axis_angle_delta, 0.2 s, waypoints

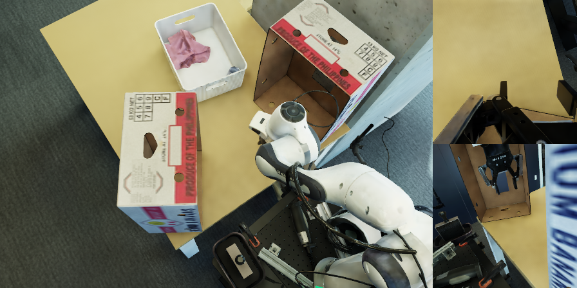R 491 -49 259, 9 7 -99, -91 41 -5, 60. Camera 241 366 1509, 28 -22 -93, -61 -79 1

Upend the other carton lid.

position: 2.3 3.7 -0.6; rotation: 0.90 -0.38 -0.20 18.3; gripper: 6.0
